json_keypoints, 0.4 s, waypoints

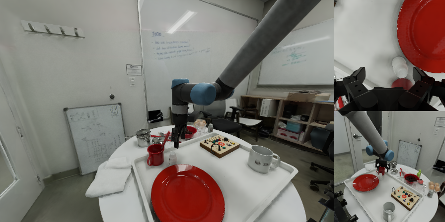R 623 152 128, 0 0 -100, -56 83 0, 85. Camera 225 436 416, 85 -46 -25, -48 -88 -3
{"arm": {"points": [622.5, 151.5, 248.0, 651.9, 108.5, 127.9, 593.8, 195.5, 128.1]}}

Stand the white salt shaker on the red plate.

{"arm": {"points": [626.6, 189.7, 244.0, 651.4, 143.9, 123.8, 601.4, 236.0, 124.1]}}
